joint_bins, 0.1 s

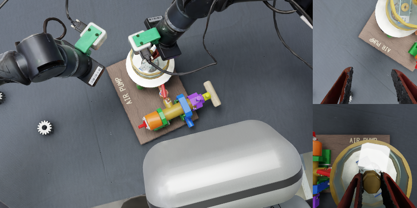R joints 39 160 -82 8 -63 -24, 439 14 206, -9 48 -87, 98 17 -1, 18. L joints -50 138 -58 2 76 -31, 425 165 265, 19 -22 -96, -76 -65 0, 43. Camera 166 75 1037, 17 -5 -98, -26 -96 0

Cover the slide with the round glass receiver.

128 128 127 128 128 127 0 128 128 128 128 128 128 121
